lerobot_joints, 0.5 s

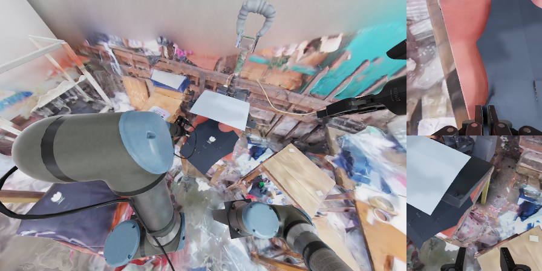R joints -102 -52 -95 -97 95 -10, 249 -412 526, 48 -2 -88, -1 -100 2, 39. L joints -89 -114 -129 1 65 39, 557 12 41, 44 -43 -78, -71 -71 0, 9. Camera 53 5 747, 55 -12 -83, -12 -99 7
{"right_j1.pos": -101.5, "right_j2.pos": -51.7, "right_j3.pos": -94.7, "right_j4.pos": -96.6, "right_j5.pos": 95.1, "right_j6.pos": -10.0, "right_grip.pos": 45, "left_j1.pos": -89.2, "left_j2.pos": -113.9, "left_j3.pos": -129.2, "left_j4.pos": 1.2, "left_j5.pos": 65.3, "left_j6.pos": 39.1, "left_grip.pos": 10}

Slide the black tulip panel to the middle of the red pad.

{"right_j1.pos": -101.5, "right_j2.pos": -51.7, "right_j3.pos": -94.7, "right_j4.pos": -96.6, "right_j5.pos": 95.1, "right_j6.pos": -10.0, "right_grip.pos": 45, "left_j1.pos": -89.7, "left_j2.pos": -114.6, "left_j3.pos": -128.2, "left_j4.pos": 1.1, "left_j5.pos": 65.6, "left_j6.pos": 38.6, "left_grip.pos": 0}
